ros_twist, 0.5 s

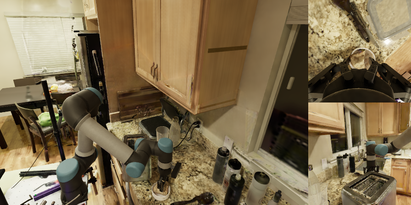R 474 -249 86, 0 0 -100, -79 -62 0, 66. Camera 127 -846 919, 39 82 -42, 90 -43 0

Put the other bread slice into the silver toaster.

twist: {linear: {x: -0.007, y: -0.005, z: 0.003}, angular: {x: 0.00, y: 0.00, z: 0.00}}
gripper: {position: 0.066}
